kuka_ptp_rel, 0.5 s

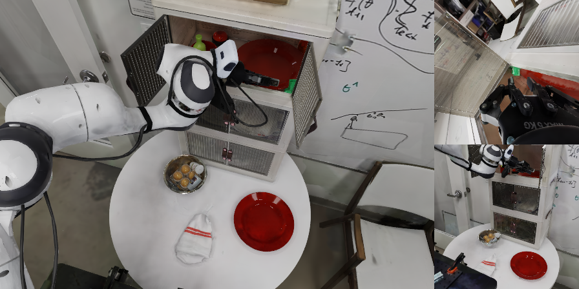R joints 43 62 -70 -93 -11 160 47, 798 -222 624, 43 -80 -41, 63 59 -50, 40. Camera 162 -232 1224, 52 14 -84, 27 -96 0

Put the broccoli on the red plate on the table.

PTP_REL {A1 -0.13, A2 -0.18, A3 0.21, A4 0.08, A5 -0.60, A6 -0.09, A7 0.37}
GRIP(39.9)
